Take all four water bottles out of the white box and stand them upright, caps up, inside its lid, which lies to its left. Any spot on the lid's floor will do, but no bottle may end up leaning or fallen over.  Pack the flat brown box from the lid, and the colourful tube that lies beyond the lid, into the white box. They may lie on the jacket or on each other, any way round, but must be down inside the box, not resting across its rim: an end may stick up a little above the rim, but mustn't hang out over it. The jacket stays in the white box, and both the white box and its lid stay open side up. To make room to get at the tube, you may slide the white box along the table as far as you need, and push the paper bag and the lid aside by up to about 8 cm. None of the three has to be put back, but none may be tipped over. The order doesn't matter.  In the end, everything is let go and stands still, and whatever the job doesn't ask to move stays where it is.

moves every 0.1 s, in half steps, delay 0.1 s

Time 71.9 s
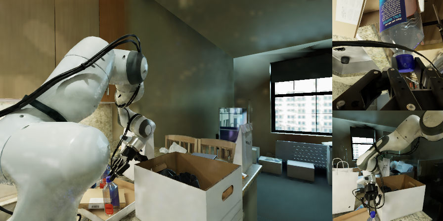C500 R436583450449572452565496424030e463466384

R477496487502492510490
R479494488502494510490
R481492489502496510490
R481498489502494510490
R479504488502494510490
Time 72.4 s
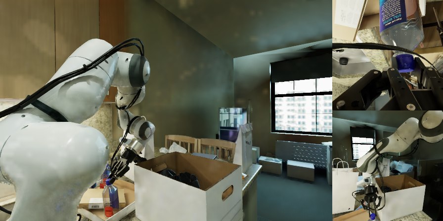C500 R435586450449572452566497425030e465467385

R479506488503494508490
R479506488503494508490
R479504488503494508490e513504500
R479504488503494508490e513502500
R481504489501494507490
R481504489501496507490
R479504488501496507490
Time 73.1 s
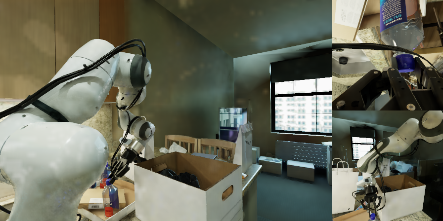C500 R435586450449571452567498425030e466467385

R478504490501496507490
R478504490501496507490
R478504490501496507525
R478504490501496507525
R478504490501496507525
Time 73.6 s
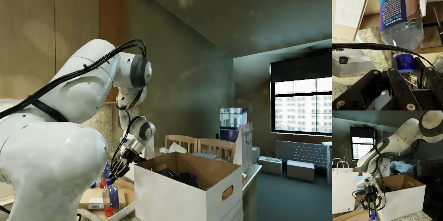C500 R435586450449571452567498425033e466467385

R477498487501496507518
R484490488501496507509
R491482491502496505500
R498482495
R503484495
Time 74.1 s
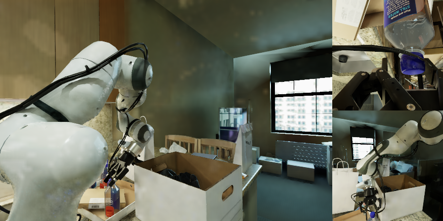C500 R432588449448570452567499426055e467469385

R503486493
R502488492
R499490493
R498494495
R503454495
